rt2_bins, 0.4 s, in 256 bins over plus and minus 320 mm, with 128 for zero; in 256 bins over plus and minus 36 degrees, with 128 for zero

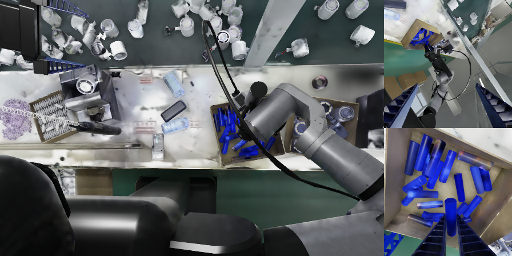R 224 -356 90, 0 0 -100, 57 -82 0, 19. L 386 66 408, -2 -87 -49, 80 -31 51, 103. Camera 154 -198 855, 10 6 -99, 0 -100 -6

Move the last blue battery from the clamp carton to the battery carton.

0 127 129 107 128 128 128 255 128 128 128 128 128 128 0
